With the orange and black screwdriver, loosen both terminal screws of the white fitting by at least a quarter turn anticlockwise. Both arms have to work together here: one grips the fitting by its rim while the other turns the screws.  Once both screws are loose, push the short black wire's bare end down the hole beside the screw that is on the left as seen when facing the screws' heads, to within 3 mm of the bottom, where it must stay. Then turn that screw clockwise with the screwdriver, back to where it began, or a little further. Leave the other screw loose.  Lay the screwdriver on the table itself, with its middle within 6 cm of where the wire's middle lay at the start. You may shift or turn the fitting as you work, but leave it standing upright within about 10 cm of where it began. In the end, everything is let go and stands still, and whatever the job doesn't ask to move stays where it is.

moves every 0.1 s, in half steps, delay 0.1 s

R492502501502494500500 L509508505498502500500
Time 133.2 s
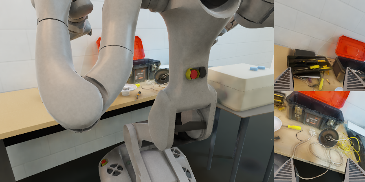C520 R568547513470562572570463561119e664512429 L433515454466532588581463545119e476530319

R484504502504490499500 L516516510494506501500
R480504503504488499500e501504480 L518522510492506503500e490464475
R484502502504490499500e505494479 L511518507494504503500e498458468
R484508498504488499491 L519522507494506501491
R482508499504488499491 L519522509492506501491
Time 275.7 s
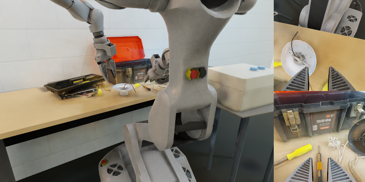C520 R518587544472559576593498536038e586471502 L463571503521597515435526429046e424451415

R501468494
R503468495e489464493
R503468495e483462492
R497466494502500502507
R499468494502500500507
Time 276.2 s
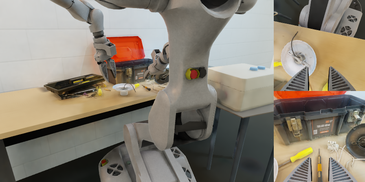C520 R518579542472559576593499535042e586463501 L463571503521597515435526429046e424451415

R505470493500500500505
R505470495
R502482498e491476493
R500494500e485488496
R496498499
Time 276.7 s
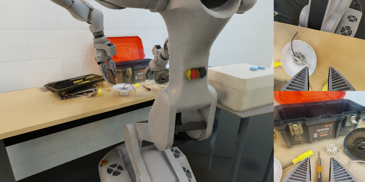C520 R519574541472559576594499535047e586457500 L463571503521597515435526429046e424451415

hold
hold
hold
hold
hold
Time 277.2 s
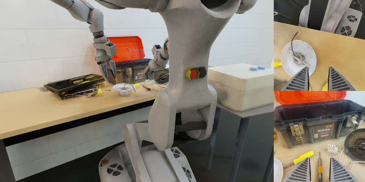C520 R519573541472559576593499536047e585457499 L463571503521597515435526429046e424451415

hold
hold
hold
hold
hold
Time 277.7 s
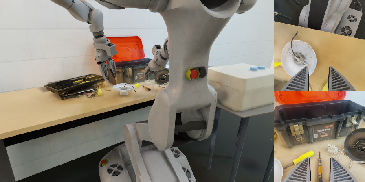C520 R519573541472559576593499536047e585457499 L463571503521597515435526429046e424451415

hold
hold
hold
hold
hold
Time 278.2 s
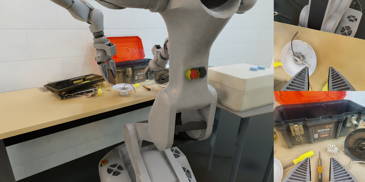C520 R519573541472559576593499536047e585457499 L463571503521597515435526429046e424451415

done
